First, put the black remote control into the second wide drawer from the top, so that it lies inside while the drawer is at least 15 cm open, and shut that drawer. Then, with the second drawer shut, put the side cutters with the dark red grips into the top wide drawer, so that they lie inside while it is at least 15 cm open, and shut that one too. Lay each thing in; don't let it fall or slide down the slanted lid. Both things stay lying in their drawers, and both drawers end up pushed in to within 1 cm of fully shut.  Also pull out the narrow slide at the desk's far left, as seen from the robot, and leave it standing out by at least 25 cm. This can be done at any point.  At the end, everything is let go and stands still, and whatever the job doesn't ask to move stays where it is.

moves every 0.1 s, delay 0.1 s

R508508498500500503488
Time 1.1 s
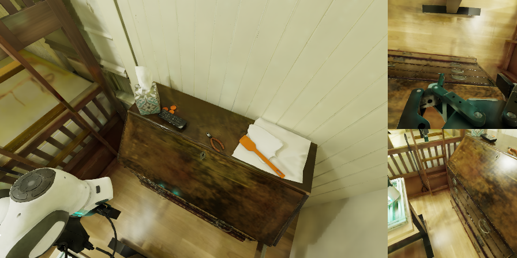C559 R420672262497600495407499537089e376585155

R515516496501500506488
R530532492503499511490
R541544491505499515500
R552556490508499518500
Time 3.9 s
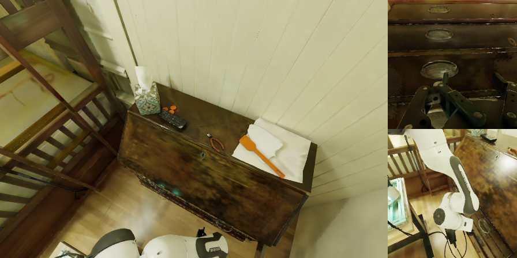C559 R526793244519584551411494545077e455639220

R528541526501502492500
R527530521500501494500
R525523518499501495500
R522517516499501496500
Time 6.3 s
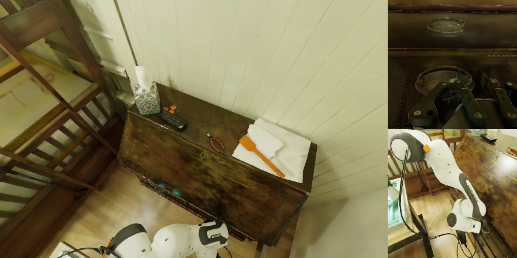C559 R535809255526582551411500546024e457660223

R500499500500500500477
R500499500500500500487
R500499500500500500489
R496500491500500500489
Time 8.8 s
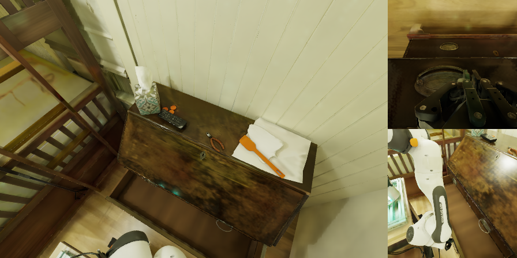C559 R509809205523586545412500547011e459649219

R495500491
R496500493
R498500496
hold
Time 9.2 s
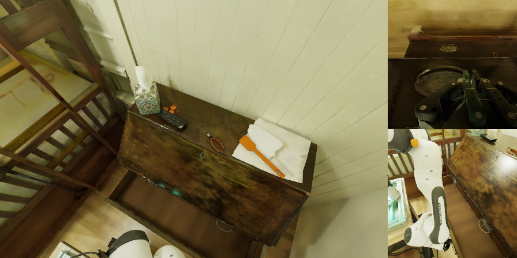C559 R507809202523587544412500547011e459650219

R501500502
R502500503
R502500503
R502500503
R502500503
R502500503
R502500503
R502500503
R502500503500499500540
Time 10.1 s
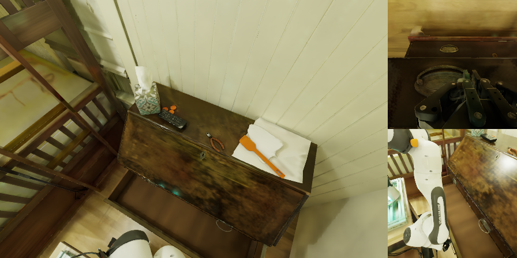C559 R507809202523587544411500547011e459650219

R502500503500499500540
R499489498500499500540
R497477496501500500540e491486511
R496459496502498500540e486471512
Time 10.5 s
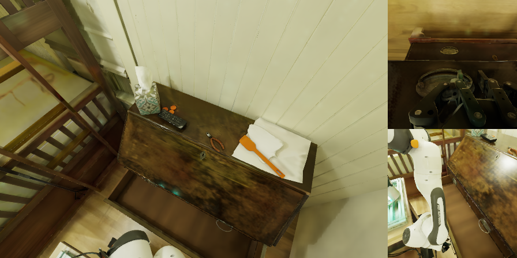C559 R507809199523587543411501546040e458649220

R494444498503497501540
R493424508504494502537
R493407517506491503527
R490396533508486504518
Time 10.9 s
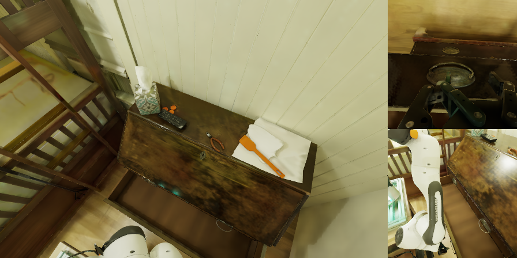C559 R508793195519588543407502537082e453639223

R487392546510483505508e458408492
R479400565511481507500e453415493
R472411577510479508500
R467422585509478509500
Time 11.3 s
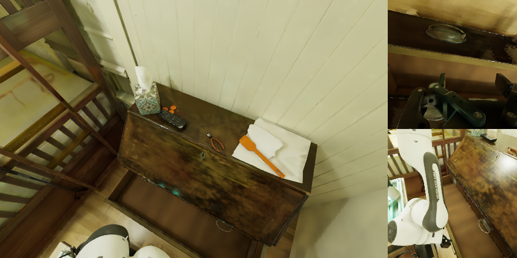C559 R507770207508586551402498520086e445622223

R465428587508477509500
R466430585507477508500
R468430581506478507500
R470430579504478506500
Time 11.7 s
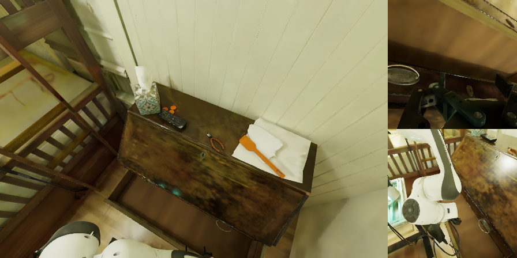C559 R499751234488583554401491492086e431608224

R472429578504478506500
R474428578502478505500e468463475
R476429576501479504500e471468475
R476429575500479502500
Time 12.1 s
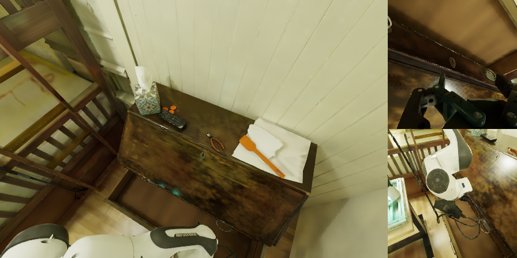C559 R492734257473582551406488469086e422600221

R476430575499480501500
R476431575498480499500
R477432575496480498500
R478433574495481496500
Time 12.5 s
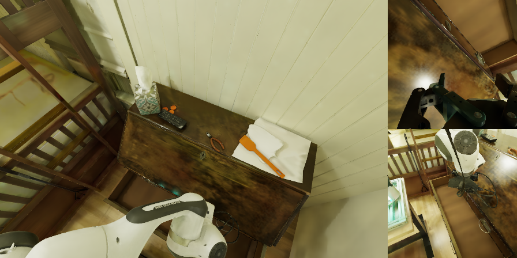C559 R486716280465583543414490450086e415596220

R479434573494482495500
R480434572494483493500
R481435571494484492500
R482437572494485489500
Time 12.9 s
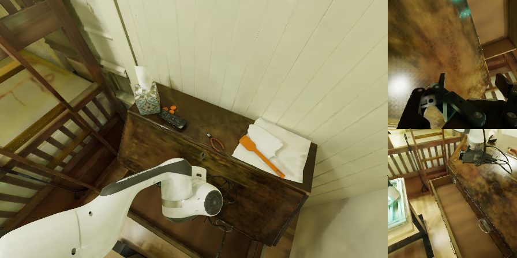C559 R480699303464587534424494435086e410595222

R483440572493486488500
R485447575493488485500
R487454579493489483500e498519528
R489462583494490481500e499526535
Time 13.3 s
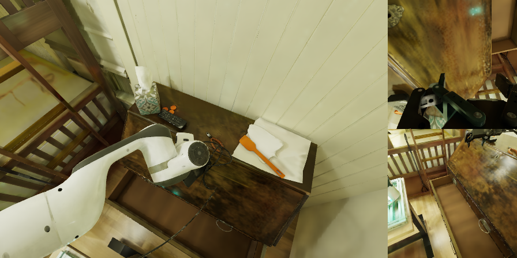C559 R473683326473592527434503425086e407598227

R491467587495491479500
R495472587497493478500
R497477587498494477500
R499482577499496478500
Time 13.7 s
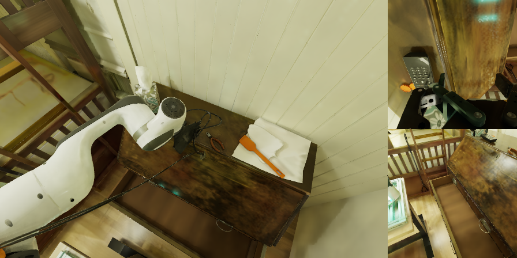C559 R469676348486596525442512419086e405605236

R501486568500497480500
R505489550501499485500
R508489536501501488500
R510489522501502492500
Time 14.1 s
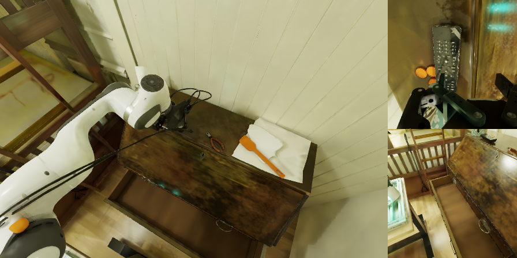C559 R466676365499597524450520416086e405615245

R512487512501503494500
R511486506501503496500
R510486503501504497500
R508487502501504497500
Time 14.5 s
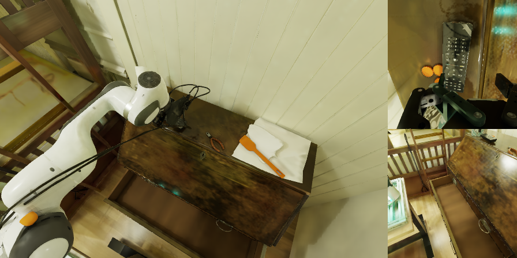C559 R468676366501597525450522416086e406618247

R506488502500504497500
R504490502500503498500
R502493502
R500498501
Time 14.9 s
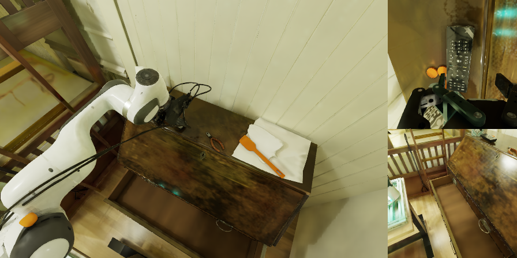C559 R469673367504597525448524418086e406618247

hold
R499502499
R499502499
hold
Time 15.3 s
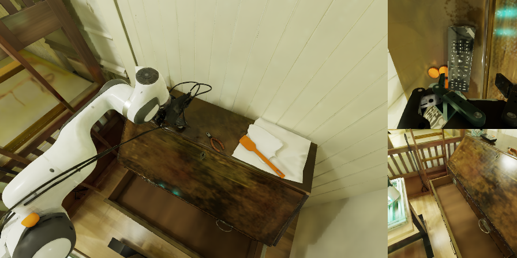C559 R469673367504597525448523418086e407619247

hold
hold
hold
hold
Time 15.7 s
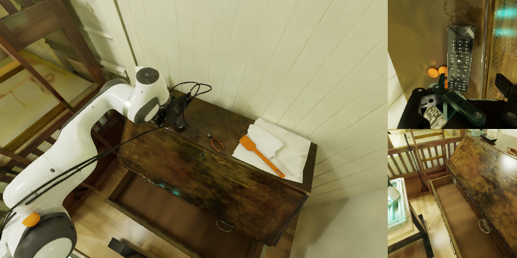C559 R469674367504597525448523418086e408620248

hold
R502508504
R505517509
R509528515
R512536520
R510537519
R507535518
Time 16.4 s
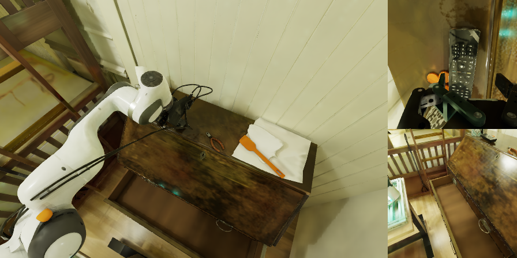C559 R472683370504597523448521417086e410626250

R502527515
R500519513504501501500
R499512512504501501500
R499509511505501501500
